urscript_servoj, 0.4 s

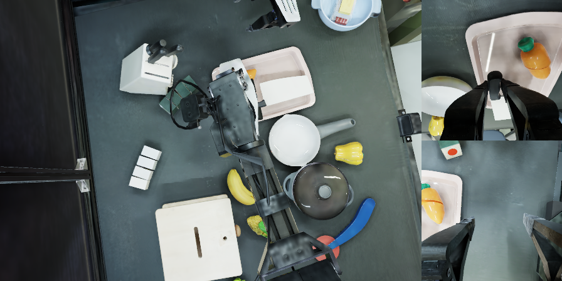R joints 29 -19 56 -37 73 125, 32 -278 106, 61 8 -79, 20 -98 6, 60. L joints 11 49 -43 -15 84 -82, 45 -90 63, -26 -3 -96, 7 -100 1, 14. Camera 152 42 776, -2 -10 -99, -99 15 0
servoj([0.5084, -0.3263, 0.9692, -0.6414, 1.2698, 2.1850]) # right
rq_move(0) # right
servoj([0.1889, 0.8590, -0.7481, -0.2657, 1.4648, -1.4293]) # left
rq_move(194) # left

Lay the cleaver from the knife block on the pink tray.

servoj([0.1962, 0.9435, -0.8148, -0.2876, 1.4644, -1.3132]) # left
rq_move(255) # left
